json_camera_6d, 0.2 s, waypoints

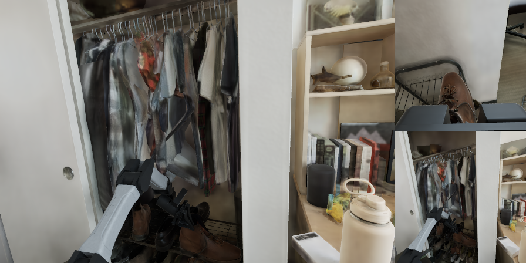R -23 438 864, 86 47 -19, -40 39 -83, 6. Camera 492, -6 -98 -18
{"arm": {"position": [-0.023, 0.438, 0.864], "rotation": [0.317, -0.792, -0.522, -0.399, 0.388, -0.831], "gripper": 0.006}}

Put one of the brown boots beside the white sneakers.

{"arm": {"position": [-0.023, 0.442, 0.863], "rotation": [0.331, -0.791, -0.515, -0.402, 0.375, -0.835], "gripper": 0.000}}
